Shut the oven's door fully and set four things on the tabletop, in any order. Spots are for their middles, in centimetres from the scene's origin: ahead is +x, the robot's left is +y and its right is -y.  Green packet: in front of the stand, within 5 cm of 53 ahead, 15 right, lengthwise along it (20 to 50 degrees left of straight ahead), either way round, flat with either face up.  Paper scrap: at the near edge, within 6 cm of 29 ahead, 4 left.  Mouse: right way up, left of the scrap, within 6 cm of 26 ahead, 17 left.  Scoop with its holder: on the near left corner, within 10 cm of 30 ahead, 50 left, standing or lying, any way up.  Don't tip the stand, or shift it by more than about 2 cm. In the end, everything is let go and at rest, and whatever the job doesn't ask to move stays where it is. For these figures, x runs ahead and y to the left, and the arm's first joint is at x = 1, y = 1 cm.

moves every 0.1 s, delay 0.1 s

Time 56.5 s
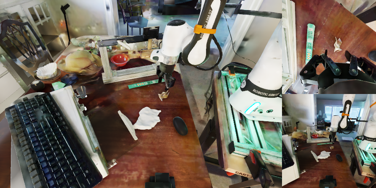C545 R533631402497600503547504412067e583468382

R510494495498499497500
R510495495498499497500
R509495496498500497500
R507495498498500497500
R504494501
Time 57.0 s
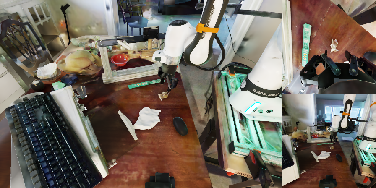C545 R536631399498600500549501413067e585468383

R503494502
R502494503
R502495502
R501495502
R500496502
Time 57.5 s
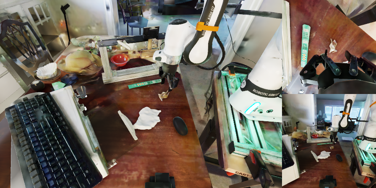C545 R537630399500600500548500412067e586467383

R499498501
hold
hold
hold
R499502500
R499502500
R499502500
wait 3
R499517501
R499529501
R498537501
